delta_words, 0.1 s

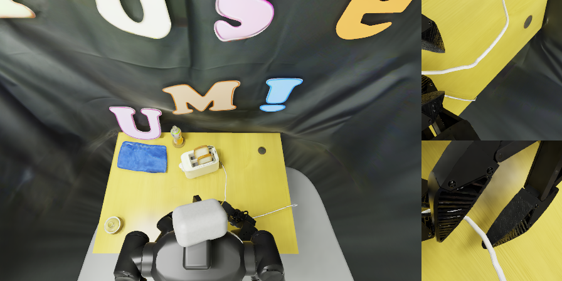R 112 1316 141, -24 95 20, 57 -2 82, 4. L 94 1253 185, 88 34 33, 47 -54 -70, 52. Camera 1367, 0 90 43, 100 0 0

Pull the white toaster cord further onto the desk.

R right 0 tipaway 0 close 4 L right 0 close 42
